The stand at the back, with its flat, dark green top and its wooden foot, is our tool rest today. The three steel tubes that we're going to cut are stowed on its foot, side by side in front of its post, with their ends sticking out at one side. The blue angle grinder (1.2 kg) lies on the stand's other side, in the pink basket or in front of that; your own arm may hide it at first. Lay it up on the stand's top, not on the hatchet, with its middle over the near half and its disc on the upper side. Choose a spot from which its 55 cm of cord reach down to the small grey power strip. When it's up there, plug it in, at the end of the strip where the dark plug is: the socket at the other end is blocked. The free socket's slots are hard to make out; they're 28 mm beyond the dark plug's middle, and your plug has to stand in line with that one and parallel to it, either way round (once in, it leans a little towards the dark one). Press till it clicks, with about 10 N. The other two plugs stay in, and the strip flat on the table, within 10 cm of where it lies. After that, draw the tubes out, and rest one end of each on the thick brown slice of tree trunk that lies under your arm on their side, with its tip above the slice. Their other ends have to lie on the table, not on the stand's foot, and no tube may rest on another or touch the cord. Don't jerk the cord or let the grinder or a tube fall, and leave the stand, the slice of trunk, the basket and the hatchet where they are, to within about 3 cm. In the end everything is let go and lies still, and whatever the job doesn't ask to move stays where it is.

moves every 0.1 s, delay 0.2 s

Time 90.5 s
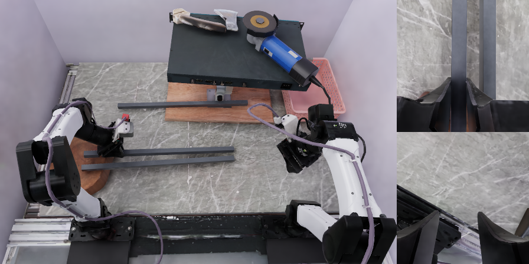C559 R581704344484596524583500556049 L445720361567574505516492402018

L499504503504501500490
L499504503503501500490
L500504502
L500504502
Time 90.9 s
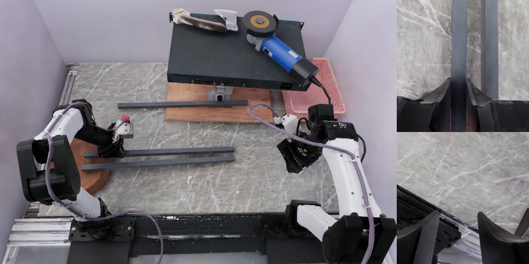C559 R581704344484596524583500556049 L445721361567574506516493401018

L500503501
hold
hold
hold
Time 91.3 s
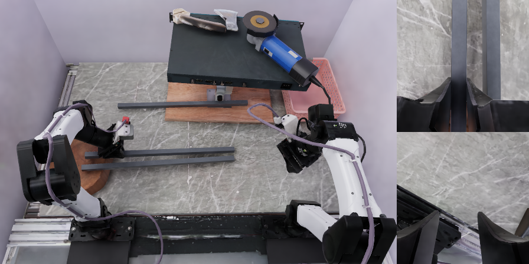C559 R581704344484596524583500556049 L445722361567574506515495401018

hold
L500499501500499500519
L500499500500499500519
L500499500500499500518
hold
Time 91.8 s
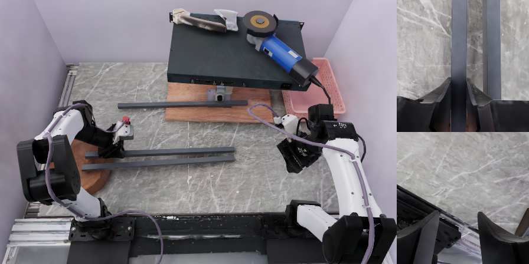C559 R581704344484596524583500556049 L445722361567574506515495401034

hold
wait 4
L500489500
L500478500
L500467501
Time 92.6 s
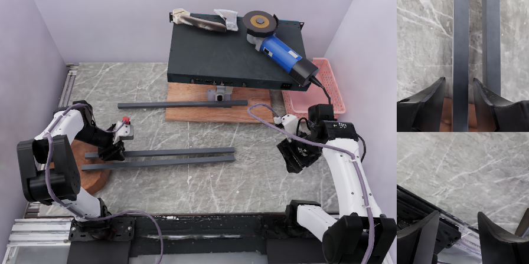C559 R581704344484596524583500556049 L445722361567574506515495401036

L500457503
L502463509501501499500
L506473511500502498500
L512491523499503495500
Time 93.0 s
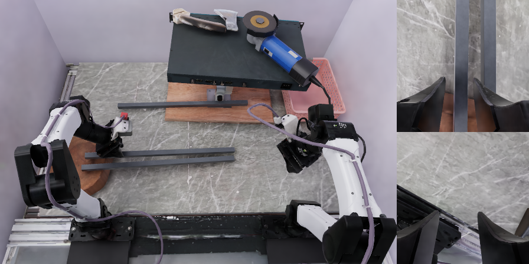C559 R581704344484596524583500556049 L445713362567574508516497401036

L518504535499504493500
L526516553500505490505
L530521567503505488505
L532521579506505487506
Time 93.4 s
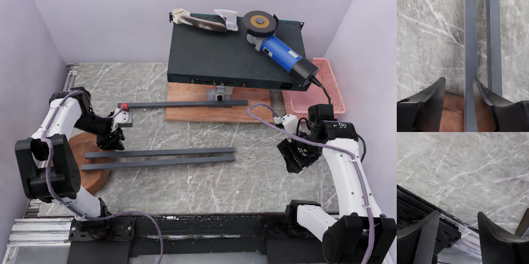C559 R581704344484596524583500556049 L448713368570571503513492401037

L533520584508505487500
L534515582508504489500
L534511578507503491500
L533505573506502493500
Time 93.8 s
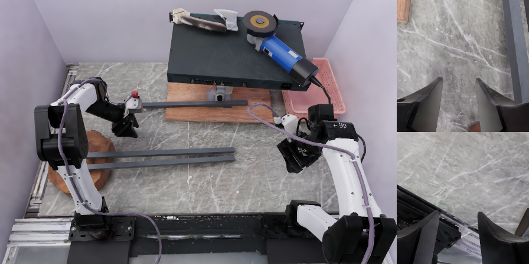C559 R581704344484596524583500556049 L456721386577564501508492401042

L532502570505501495500
L530502564503500497500
L528503558
L523505544
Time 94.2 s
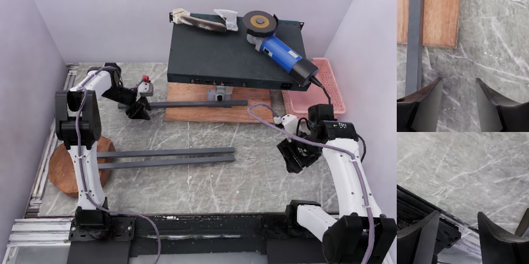C559 R581704344484596524583500556049 L464724408580560503505498400042

L519507531
L512511514496500499500
L509512507497500499500
L507509502
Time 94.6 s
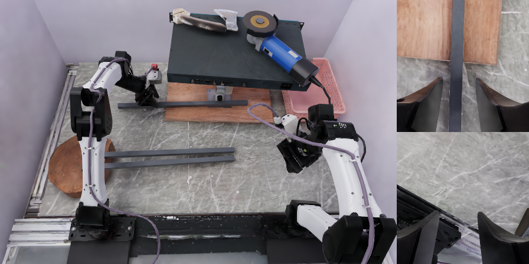C559 R581704344484596524583500556049 L470725423581559505506500400042

L507506502
L507505502
L507505502
L507505502
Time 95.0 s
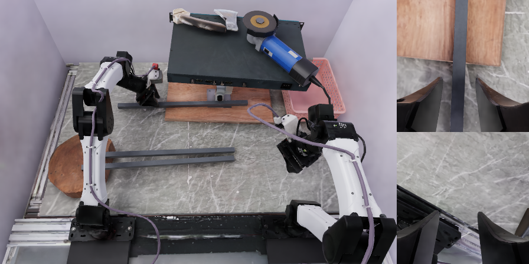C559 R581704344484596524583500556049 L470727423580559504507498400042

L507505502
L506504503
L504503503
L502499504
L500496504
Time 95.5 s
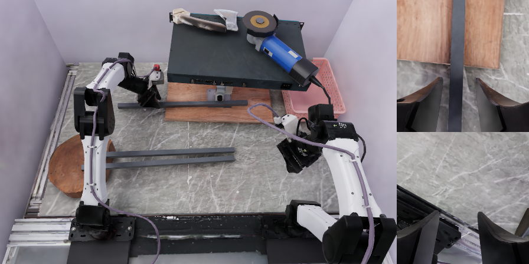C559 R581704344484596524583500556049 L472729423581559502506496400042

L500495504
L499495503
L499497502
L499498501
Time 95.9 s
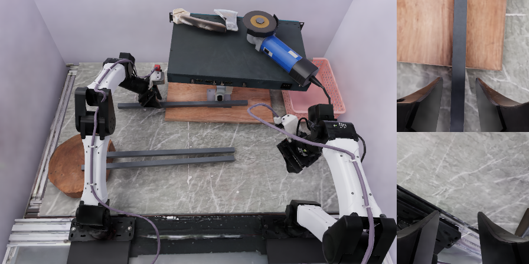C559 R581704344484596524583500556049 L472729423581559503505497400042

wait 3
L500503499499501500500
L500506498
L500512497497502500500
L500519493495502500500
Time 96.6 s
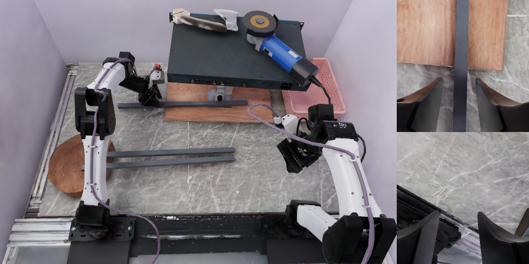C559 R581704344484596524583500556049 L472728425581558504505499400042

L499522493494502501500
L499521491494503501500
L499514493496502501494
L499508494497502501494
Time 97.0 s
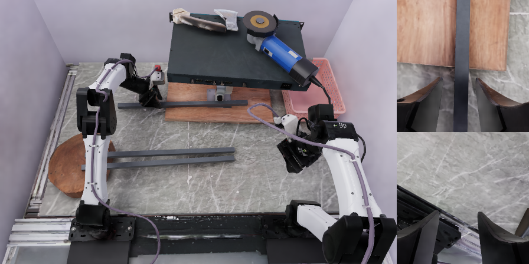C559 R581704344484596524583500556049 L472732424581558501505495400042

L499505494498502500495
L499505494
L499505495
L500506495
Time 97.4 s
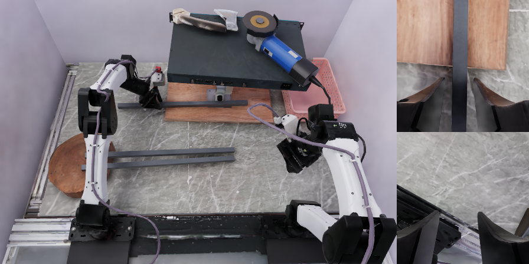C559 R581704344484596524583500556049 L472732424581558500504494400037

L500505496498501500491
L500504497499500500491
L500501498499500500494
hold
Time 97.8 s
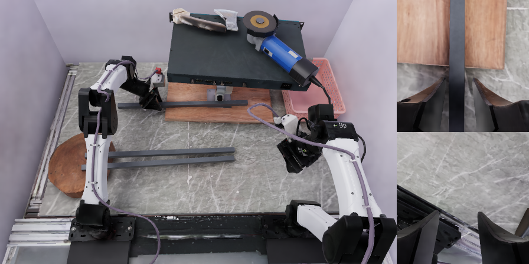C559 R581704344484596524583500556049 L472734422581559498503492400029

hold
hold
L500500500500500500472
L500500500500500500472
L500500499500500500481
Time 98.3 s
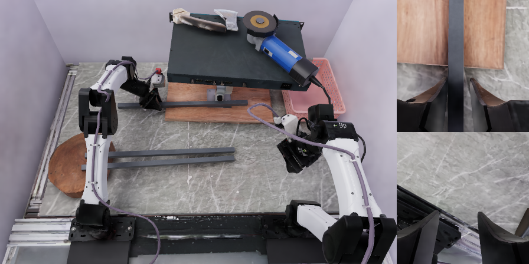C559 R581704344484596524583500556049 L472734423581559498503493400020

L500500499500500500482
L500500499499500500482
L499500499499500500482
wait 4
L494499493501500501490
L487499486502500501490
L481498477503500502490
L474496470503499504490
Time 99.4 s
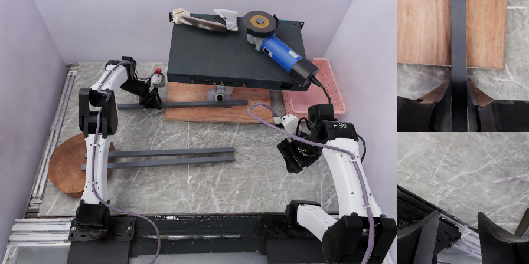C559 R581704344484596524583500556049 L472734422581558498502494400019

L478487468502498507490
L483479469503497510490
L489467465503495513490
L492455462504494516490
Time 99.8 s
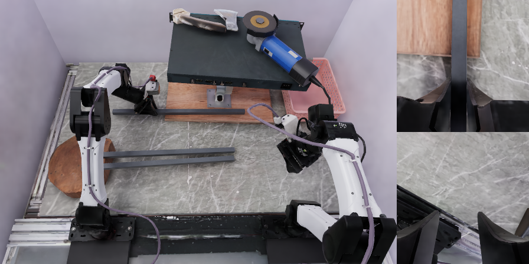C559 R581704344484596524583500556049 L468734413582558498502493400018

L489451457505494517490
L488453454506494516490
L484464449505493513490
L480472447503492510490
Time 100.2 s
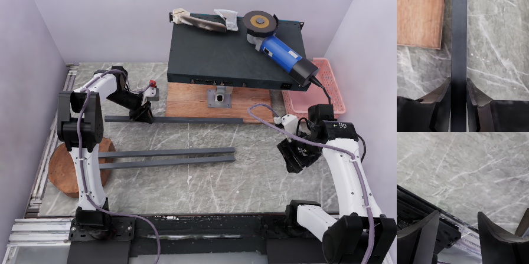C559 R581704344484596524583500556049 L465724396572569499506491401018

L482476454504493507490
L481479461505494507490
L484489472504494505490
L487498480504495503490
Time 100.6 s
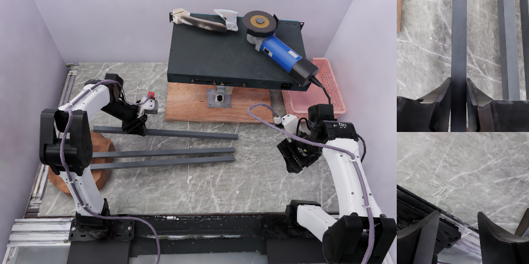C559 R581704344484596524583500556049 L461719380567575500510491401018

L491508490503496501490
L493516498504496500490
L495517502504497499490
L496516504505498499490
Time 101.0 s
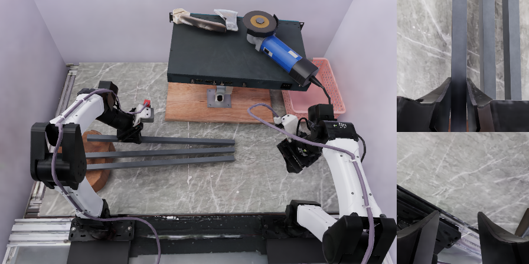C559 R581704344484596524583500556049 L459719373566576502513491401018

L497509506505498500490
L497505507505498500490
L496503507504498501490
L496502507504498501490
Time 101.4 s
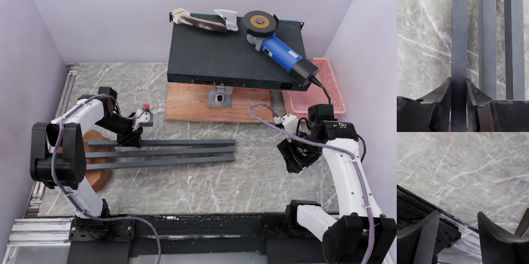C559 R581704344484596524583500556049 L458723372567575503514491401018

L496502507504498501490
L496502507504498501490
L496502506504498501490
L496501506503499501490
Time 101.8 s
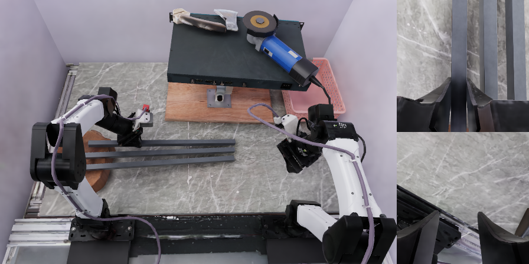C559 R581704344484596524583500556049 L458723372567574504514492401018

L497499505
L497499504
L497499504
L497499503
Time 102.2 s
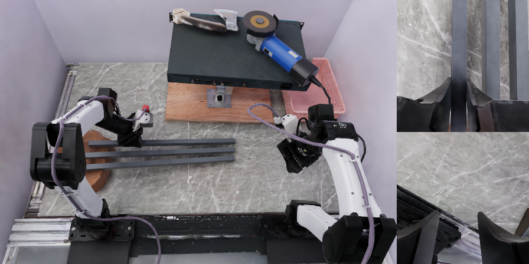C559 R581704344484596524583500556049 L458724373567574505514493401018

L498499502
L498499501
hold
hold
